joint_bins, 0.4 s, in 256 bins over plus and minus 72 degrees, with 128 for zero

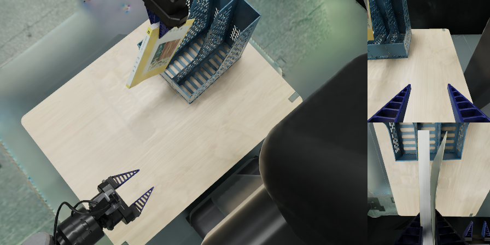R joints -94 -48 75 -70 -107 76 39, 461 -83 338, -1 21 -98, -100 -5 0, 18. L joints -20 73 -59 -86 -20 -56 44, 223 181 192, 0 -93 -37, -100 0 1, 59. Camera 170 86 978, 13 -11 -99, -65 -76 0

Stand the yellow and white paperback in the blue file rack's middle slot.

124 129 134 128 135 133 131 0 128 128 128 128 128 128 128 148
